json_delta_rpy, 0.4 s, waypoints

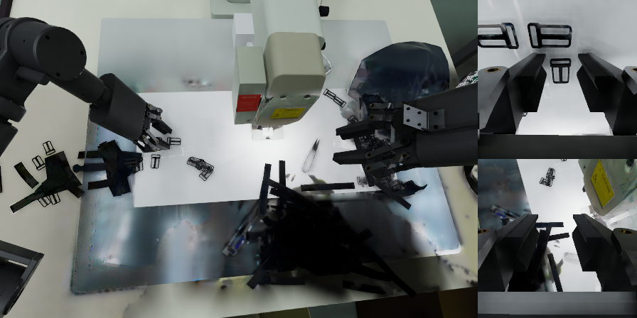R 434 -166 260, 16 52 -84, 96 -29 0, 32. L 554 163 21, -4 -37 -93, 99 -11 0, 29. Camera 308 54 640, 28 -11 -95, -8 -99 9

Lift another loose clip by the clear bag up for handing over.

{"right": {"position": {"x": -1.1, "y": 1.5, "z": -1.3}, "rotation": {"roll": -0.2, "pitch": 0.0, "yaw": 0.3}, "grip": 0.43}, "left": {"position": {"x": -23.0, "y": -5.7, "z": 30.3}, "rotation": {"roll": 0.0, "pitch": 0.0, "yaw": 0.1}, "grip": 0.37}}
